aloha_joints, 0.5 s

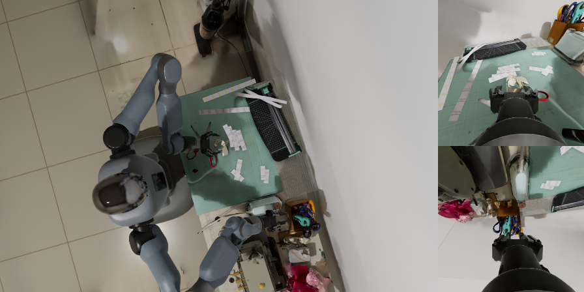R joints -91 -42 51 118 -33 -2 -42, 577 -309 240, 75 -15 -65, 20 98 0, 26. L joints 151 48 -75 -135 -101 -20 -68, 381 87 13, 68 -17 -72, -25 -97 -1, 79. Camera 394 23 1987, -1 3 -100, 96 -28 -2
[2.644, 0.832, -1.313, -2.358, -1.769, -0.347, -1.193, 0.77, -1.591, -0.736, 0.899, 2.061, -0.578, -0.034, -0.735, 0.26]

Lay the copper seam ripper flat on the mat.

[2.642, 0.834, -1.319, -2.355, -1.769, -0.360, -1.196, 0.78, -1.591, -0.736, 0.899, 2.061, -0.578, -0.034, -0.735, 0.27]
